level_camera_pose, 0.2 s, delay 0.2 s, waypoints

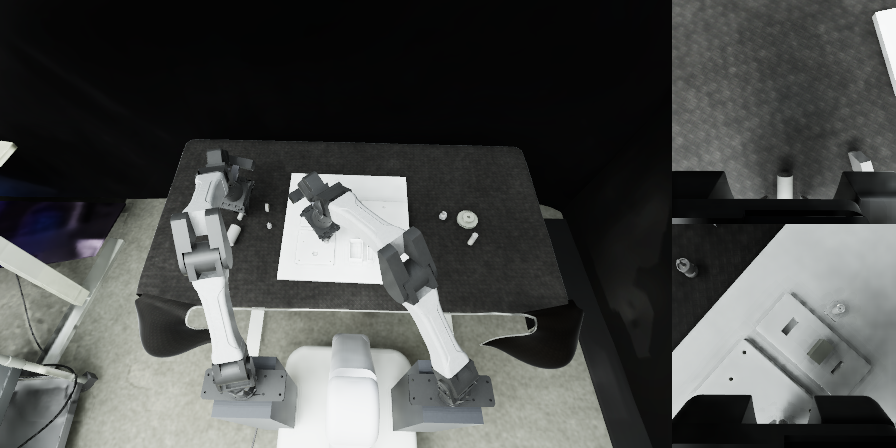R -33 933 518, -20 94 27, 79 -1 62, 11. L -301 952 625, 12 91 40, 96 0 -27, 30. Camera 969, 0 85 52, 100 1 0
R492733380480594527579499562011 L425738406512591540596500473030

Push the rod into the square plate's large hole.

R492733379482595525579499561038 L425738406512591540596500472002
